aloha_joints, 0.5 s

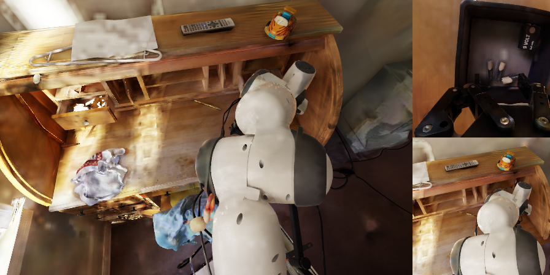R joints -20 43 -36 -94 36 128 34, 522 455 267, -3 8 -100, 24 97 7, 59. Camera 3 179 1026, 26 42 -87, 85 -53 0
[-0.349, 0.747, -0.637, -1.632, 0.625, 2.228, 0.599, 0.68]

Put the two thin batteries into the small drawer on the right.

[-0.375, 0.882, -0.616, -1.517, 0.642, 2.220, 0.653, 0.68]
